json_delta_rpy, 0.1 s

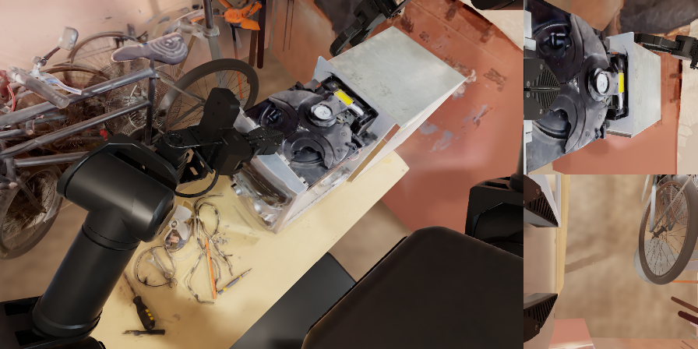R 538 -546 273, 31 7 -95, -2 -100 -8, 80. L 393 -164 335, -2 -84 -54, -100 4 -2, 0. Camera 172 54 816, 33 -26 -91, -62 -78 0

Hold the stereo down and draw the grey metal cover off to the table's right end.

{"right": {"position": {"x": -1.0, "y": -1.3, "z": 0.4}}}
